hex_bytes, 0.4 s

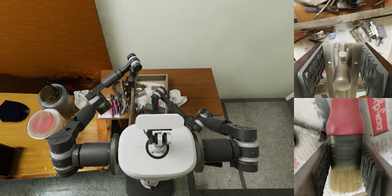R 72 1256 551, 5 100 -2, 95 -6 -31, 28. L -87 1043 709, 0 100 0, 18 1 98, 32. Camera 1279, 0 87 50, 100 0 0

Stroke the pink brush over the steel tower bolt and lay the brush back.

7CB7725627FB80D7F7FFF800800800800800800FFF
